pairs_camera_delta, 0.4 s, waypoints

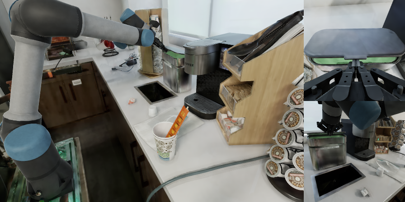R 77 -308 1014, 73 46 51, 31 45 -84, 1. Camera 497, -9 -86 -50

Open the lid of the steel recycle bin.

position x=+13 y=-21 z=-7 rotation rx=-0.1 ry=+0.0 rz=+0.2 grip=-1
